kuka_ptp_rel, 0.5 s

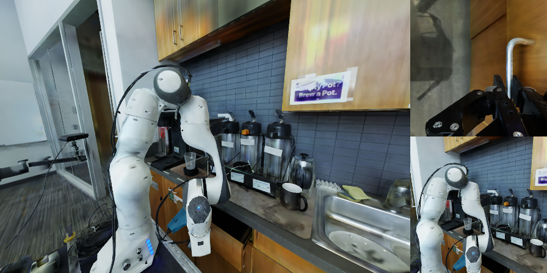R joints -11 19 -31 -165 94 141 -47, 210 -129 43, 34 36 -87, 94 -4 35, 16. Camera -151 -490 625, 75 63 -19, 64 -77 -2

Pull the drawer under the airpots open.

PTP_REL {A1 -0.69, A2 -0.19, A3 0.65, A4 -0.01, A5 -0.28, A6 0.28, A7 0.17}
